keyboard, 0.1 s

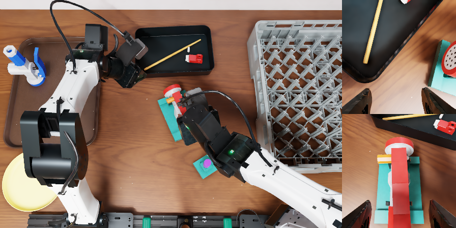R 48 745 264, -29 69 66, 92 1 39, 52. L -104 783 417, 54 78 31, 66 -17 -73, 45. Camera 898, 0 94 34, 100 0 0

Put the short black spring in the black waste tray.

L> a6 f3 w7 q2 j1
